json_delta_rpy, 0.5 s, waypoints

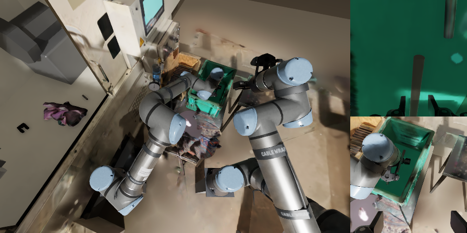R 374 -370 432, 49 -1 -87, -3 -100 0, 87. L 656 -310 54, 36 -9 -93, 24 97 0, 33. Camera -83 -41 1017, 46 0 -89, 1 -100 0

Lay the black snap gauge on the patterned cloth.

{"left": {"position": {"x": -41.5, "y": 45.5, "z": 200.1}, "rotation": {"roll": -4.2, "pitch": -1.2, "yaw": 7.2}}}
